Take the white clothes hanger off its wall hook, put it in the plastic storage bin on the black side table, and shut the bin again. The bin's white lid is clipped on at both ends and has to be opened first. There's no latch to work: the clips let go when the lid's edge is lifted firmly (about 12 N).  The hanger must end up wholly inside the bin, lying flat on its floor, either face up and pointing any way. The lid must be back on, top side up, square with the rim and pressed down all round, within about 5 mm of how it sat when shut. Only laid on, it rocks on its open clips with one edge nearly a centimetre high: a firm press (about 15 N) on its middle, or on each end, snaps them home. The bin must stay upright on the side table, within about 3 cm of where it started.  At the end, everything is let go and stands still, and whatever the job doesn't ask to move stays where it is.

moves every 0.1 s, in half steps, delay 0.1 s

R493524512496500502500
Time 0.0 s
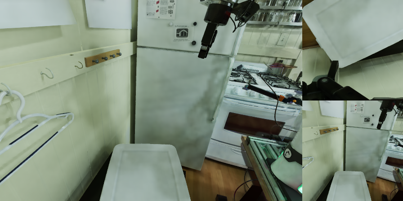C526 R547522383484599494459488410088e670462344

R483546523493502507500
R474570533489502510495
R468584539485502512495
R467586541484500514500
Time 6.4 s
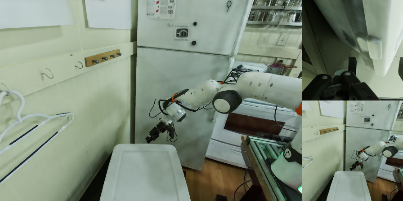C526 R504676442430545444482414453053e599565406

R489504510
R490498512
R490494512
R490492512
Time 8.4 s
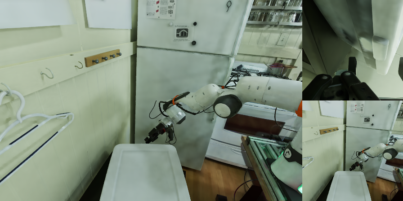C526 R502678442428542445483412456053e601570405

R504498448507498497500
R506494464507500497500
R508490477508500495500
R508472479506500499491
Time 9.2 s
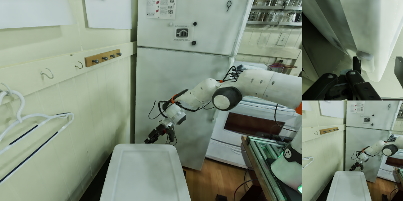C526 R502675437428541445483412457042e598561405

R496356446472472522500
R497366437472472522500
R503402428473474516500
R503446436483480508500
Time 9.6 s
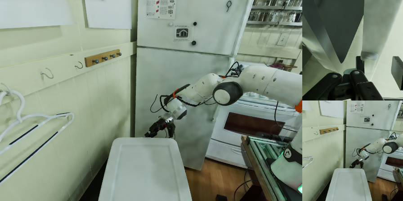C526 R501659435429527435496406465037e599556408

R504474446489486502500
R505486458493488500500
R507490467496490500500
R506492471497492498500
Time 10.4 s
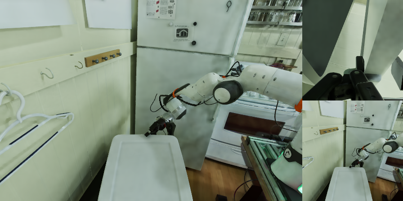C526 R501654428432521429501404471037e599556408

R506492494
R504492498
R503492499
R502496501
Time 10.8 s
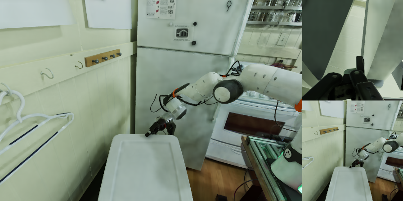C526 R502654427433521429500404471037e599555408

hold
hold
R501504503
R499504502
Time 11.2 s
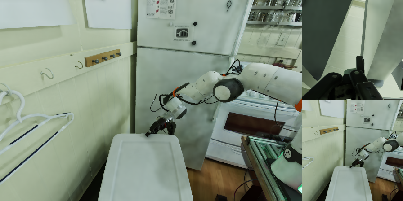C526 R502653427433521429500404472037e599554408

R499502502
R498502503
R498502503
R498502503
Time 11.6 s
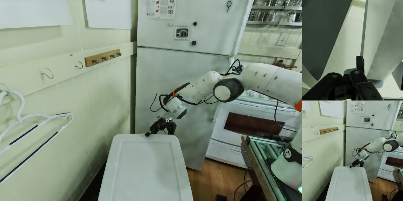C526 R502653427433521429501404471037e599554409

R498502503
R498502503
R498502503
R498502503
R498502503500500500463
R498502503500500500463
R498502503500500500465
R497502501500500500475
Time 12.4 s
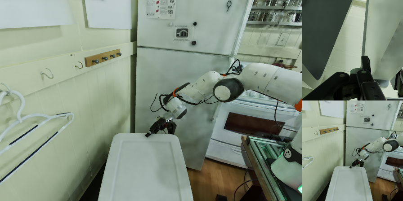C526 R502653427433521429501404471022e599554409

R497504501500500500481
R497504501501500498481
R497504501501500498481
R497504501
R497504501
R497504501
R497504501
R500474493502498501490
R500444486503498507490
R502402471508494514490
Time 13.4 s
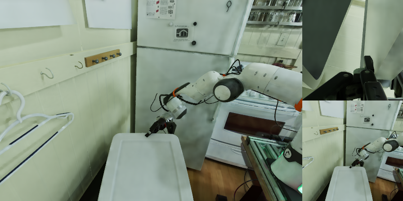C526 R502653427433521429501404471019e599554409

R510364459512492519490
R515338446515490528490
R518368452514492523490
R521358445514490530490
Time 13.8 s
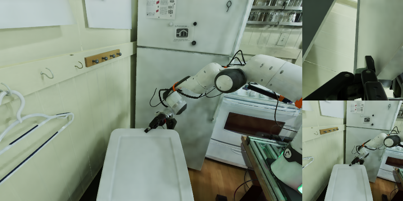C526 R500642424434519427508406468017e598543409

R522364443512490534490
R527366446514490535490
R530398460509494527490
R529428473505496518490
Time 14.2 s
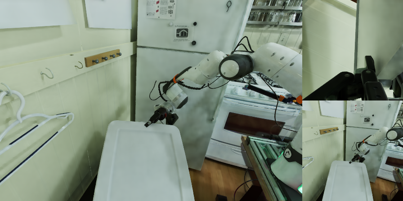C526 R500626418436516425522410462017e598528407

R527454484501500513490
R525466490501500510490
R524472492499500509490
R521472492499500509490
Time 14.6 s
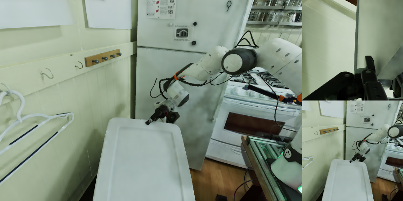C526 R501620415437515424527412460017e598522406

R519476496498500506490
R514482497
R508488498
R504494498
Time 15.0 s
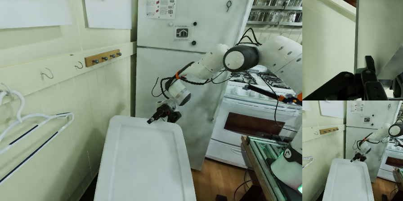C526 R503617415437513424530413460017e599520406

hold
hold
R496504502
R496504502
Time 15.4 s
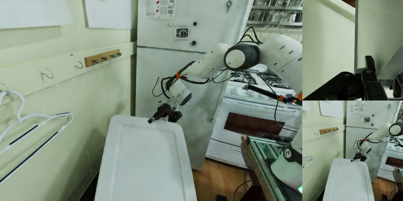C526 R504616415437513424530413461017e600518406

R496504502
R496504502
R496504502
R496504502
R496504502
R496504502
R496504502
R494504501
R494502501
R494502501
R494502501
R494502501
R496502502
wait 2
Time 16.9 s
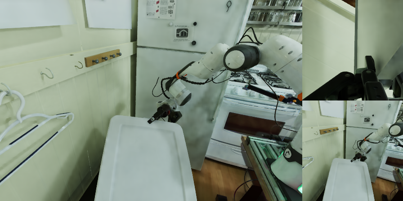C526 R503617414437513424529413461016e599519406

hold
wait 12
R495516490499500502490
R491534480494498501490
R484558466492496502490
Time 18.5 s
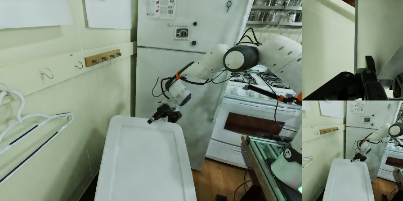C526 R503617415437513424529412461016e599520406

R477580450488494500490
R479574451488494500490
R475578446488494497490
R470576446490494494490
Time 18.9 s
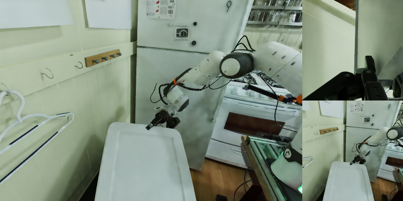C526 R501626410438510422529411466016e597528406

R471572449491494492490
R467576444491494487490
R465580440492496483490
R461588438492496479490
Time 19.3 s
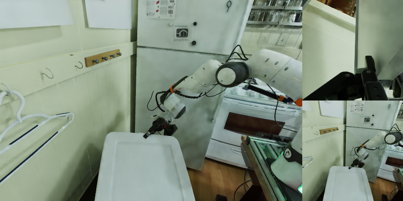C526 R498635403440508420527408471016e594537405

R468574449496498481490
R469574448496498481490
R471576444497498479490
R470582439498498477490
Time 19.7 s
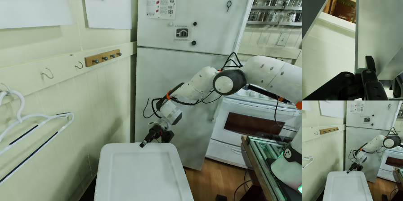C526 R494645395443510419520406474016e591545402

R475570446497498482490
R479570439499498483490
R483572433501498484490
R486576425501496484490
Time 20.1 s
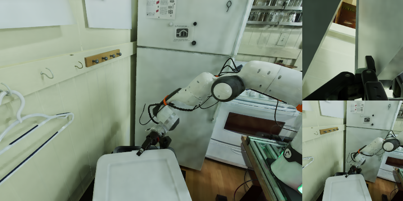C526 R492653388445513418514404476016e589550399

R488580417502496485490
R492582415504496486490
R495578419506496487490
R497562441505498489490
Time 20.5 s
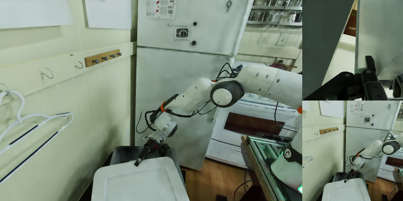C526 R490660379447515417509403477016e587554395

R500558455508498491490
R502558466510498492490
R505560470511498493490
R506562471511498493490
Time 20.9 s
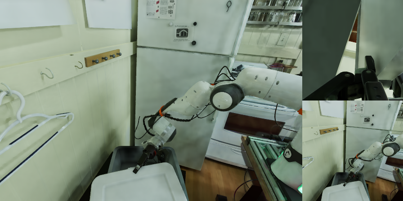C526 R489664371448516416508403477017e585557392

R507566474513498494490
R508570477516498493490
R508570479518498495490
R509572482519498496490
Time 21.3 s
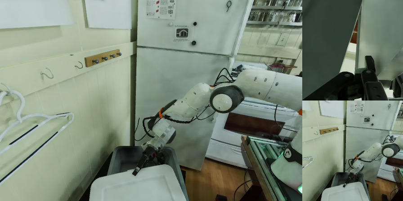C526 R489666370448515416508403478017e585559392

R511574483521498497490
R511574486527498498514
R511576486531498500508
R513574487532498499523
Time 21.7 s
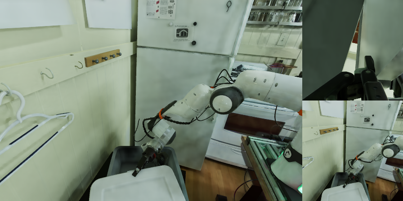C526 R488668369448516416509403475020e585560391

R515562484527498498518
R516542482519496496513
R518532483513498494500
R520526484509498494500
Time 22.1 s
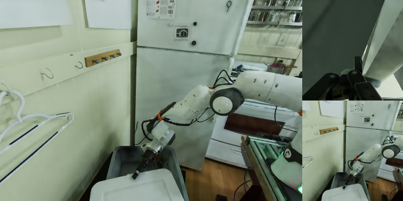C526 R488673369447524418512407465041e584560390

R520524484507498493500
R520524484507498493500
R520520484505498492500
R516512486504498493500
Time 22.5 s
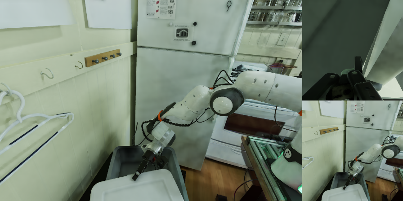C526 R489676369447526419511408463041e584560389

R510504492
R506496499
R502494501
R502496501
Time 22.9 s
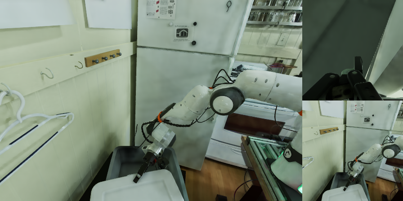C526 R490677367448528419509408462041e584559389

hold
hold
hold
hold
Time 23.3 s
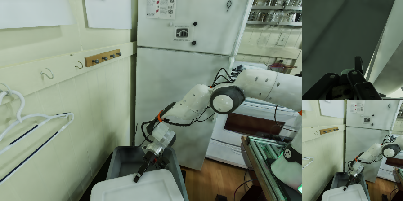C526 R490676367448529419509408462041e583558389

hold
R495496518
R490488534
R484470559
R478452576
R477420578
R476396572491500499500
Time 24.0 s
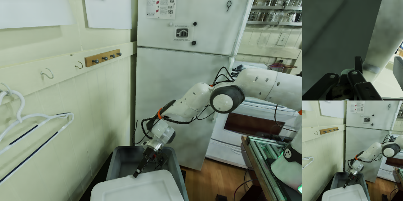C526 R488674374448531420509409459041e584556390

R466374550486508500500
R461364528481516500500
R451360500474526500500
R441356482467536500500
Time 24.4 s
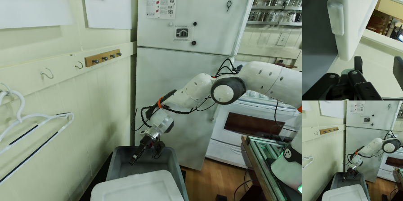C526 R482658383444528422509408461041e585548393

R432360476465544499500
R431362475466546498495
R431362478466548498494
R432360483466548498495
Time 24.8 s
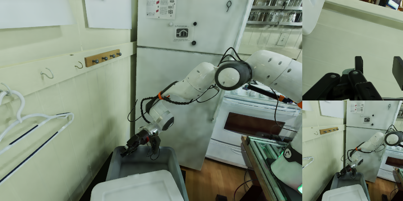C526 R470639380429516431505404474037e585535393

R435360487468546499500
R435362490468546499500
R434362492471544501500
R433364493473544502500
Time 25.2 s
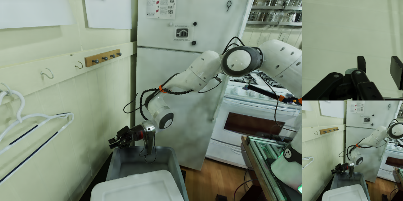C526 R460622376417507445500401487034e586523392

R432366492477536502500
R432366492483528501500
R440380498490518501500
R446394499493510500500
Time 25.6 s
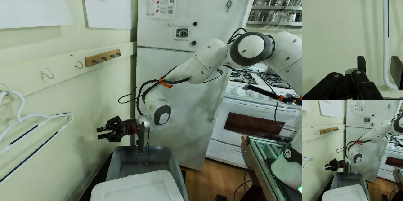C526 R448601371408501461500400498034e587513388

R462428507496508500500
R473458513493506500500
R481478519491506499500
R484488521490506501500
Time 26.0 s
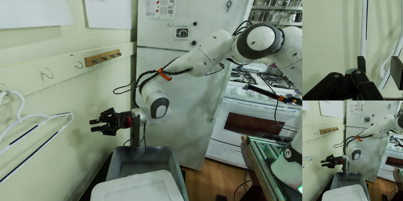C526 R444591369408501462500400496034e588508385

R484490521490506501500
R484490521490506501500
R486490519491504499500
R488492516494504501500
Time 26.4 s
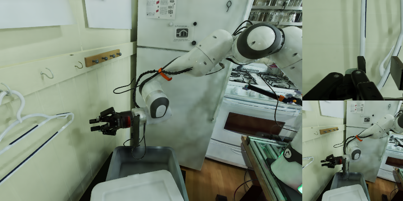C526 R444591370407501463499400499034e588508385

R490496512
R493502507
R496504502
R497506501
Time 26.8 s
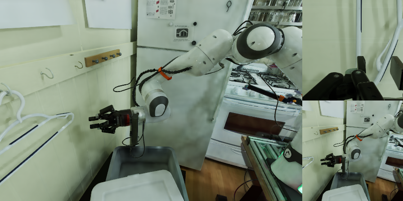C526 R442589372407500464500400500034e588508385

R498504499
hold
hold
R500496496
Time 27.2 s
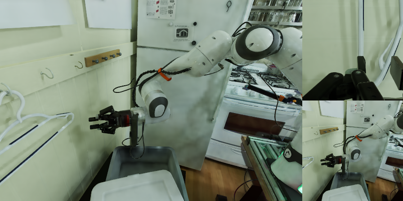C526 R442590372406500465500400501034e587509385

R500496496
R500498496
R500498496
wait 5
R473504490
R445510479498500499500
R437512477
R421518471
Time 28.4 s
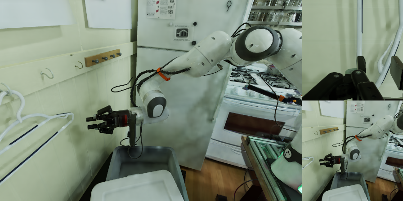C526 R440590371407500465500400500034e586510384

R412522475496500500500
R407524479493500500500
R401522480
R398520478
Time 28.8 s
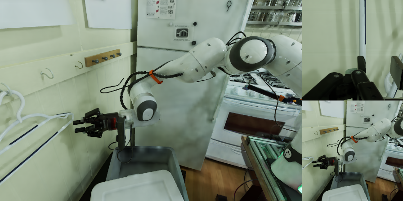C526 R430590366407499464500400501034e581517380

R411518479
R424514485
R451514495
R469514504
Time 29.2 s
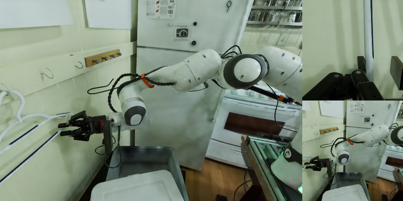C526 R418591361406499465500400503034e575529373

R484512511
R491512511
R495510508501498498465
R495510504502496497465
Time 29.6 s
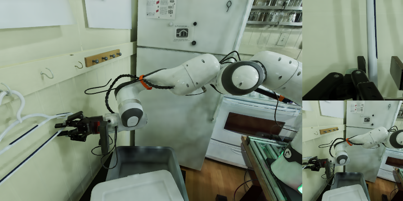C526 R415592361406498465501400503033e574534370

R497508501501496498468
R498506499499498497477
R499502497498500499486
R499502497500500500490
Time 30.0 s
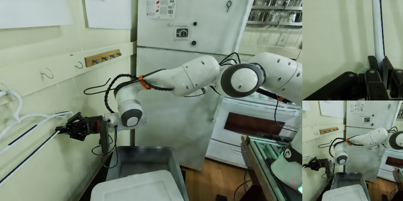C526 R414593362407499464500400503010e574535370

R500500500500500500490
R502500501500500500490
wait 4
R502490504
R504482509
R507470519
R509460527
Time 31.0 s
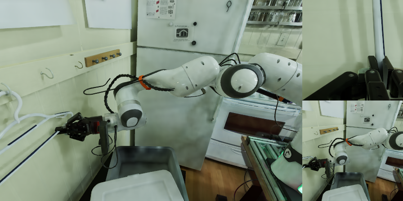C526 R414593362407499464500400503010e574536370

R513450532
R516448534
R523452535
R529458537
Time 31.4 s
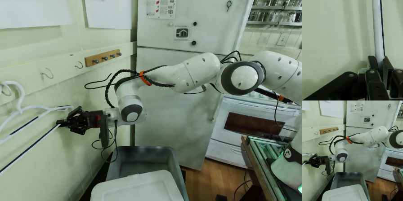C526 R414587367406498465501400503010e574533372

R545468533
R559474530
R578480516
R588480503
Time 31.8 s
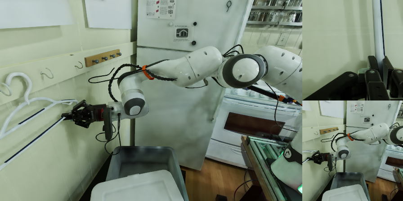C526 R417584374406499466500400503010e576528375

R590480493
R582478486
R573476485
R565476484
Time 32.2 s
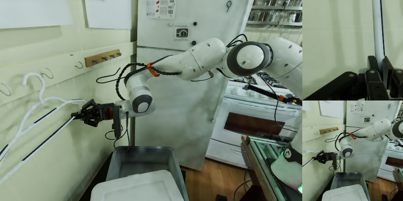C526 R424585375407501464498400503010e580520379

R556476486
R551474487500500507490
R547474489500502507490
R546472491500502507490
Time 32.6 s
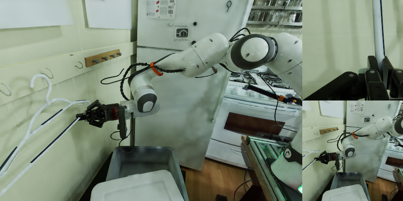C526 R429585375407502463497400503010e582515381

R545472493500502507490
R538472493500502507490
R532472494500502507490
R526472493500502507490
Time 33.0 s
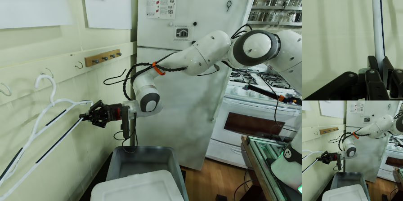C526 R433585374407502463497400502010e584512382

R521472492499502509490
R521472492499502509490
R520474494499502509490
R520482494
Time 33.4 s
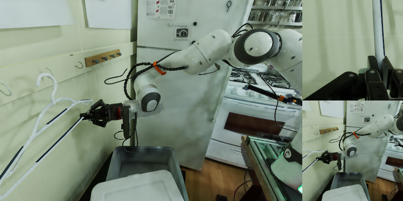C526 R433583374407500463499400503010e585511382

R519494493
R513504491
R508508491
R502508494
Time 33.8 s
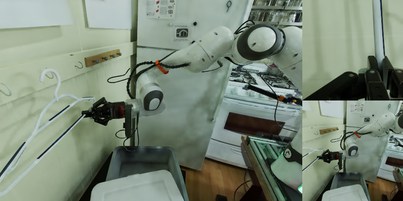C526 R436581374407499464501400502010e586508383

R498504499
R496502502
R495500504
R495500504
R495500504
R494500501
R494500501
R494500501
R494500501
R494500501
R496502500
